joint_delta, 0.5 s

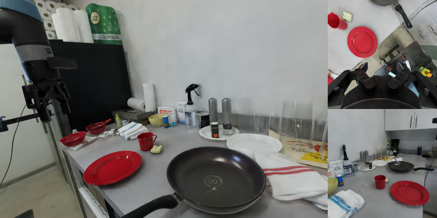R joints -203 -116 107 -82 -90 18, 332 5 320, 2 0 -100, -66 -75 -1, 85. Camera 272 -533 392, 66 71 -22, 70 -70 -14

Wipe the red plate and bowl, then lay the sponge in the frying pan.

R539612478378519346500
